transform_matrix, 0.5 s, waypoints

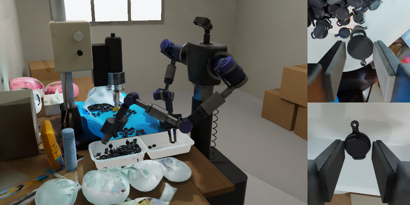R 265 197 75, 6 48 -87, -99 -4 -10, 25. L 701 173 138, 44 -26 -86, 81 53 25, 26. Camera 935 1678 930, -32 -88 -34, -94 34 0
right matrix: 0.086 -0.994 0.063 0.265 -0.874 -0.045 0.484 0.197 -0.479 -0.097 -0.873 0.075; gripper: 0.025
left matrix: -0.396 0.809 0.435 0.701 0.807 0.532 -0.255 0.173 -0.438 0.250 -0.863 0.138; gripper: 0.026

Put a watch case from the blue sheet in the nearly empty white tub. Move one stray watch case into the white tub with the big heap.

right matrix: 0.100 -0.994 0.048 0.252 -0.868 -0.063 0.493 0.209 -0.487 -0.091 -0.869 0.066; gripper: 0.014
left matrix: -0.395 0.809 0.435 0.701 0.809 0.531 -0.253 0.173 -0.436 0.252 -0.864 0.135; gripper: 0.013
